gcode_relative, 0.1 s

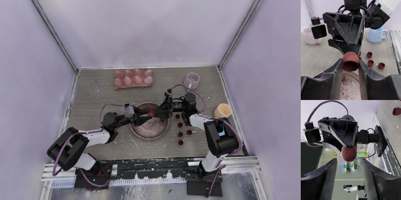R 275 -30 217, -5 100 -1, 1 -1 -100, 47. L 260 11 223, 31 -93 18, -95 -32 0, 29. Camera -105 -13 1002, 50 2 -86, 5 -100 0

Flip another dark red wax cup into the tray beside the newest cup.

T1 G91 G1 X-0.8 Y1.2 Z0.0 A0.0 B0.0 C0.0 S48.3
T2 G91 G1 X0.0 Y0.0 Z0.0 A0.0 B0.0 C0.0 S23.1
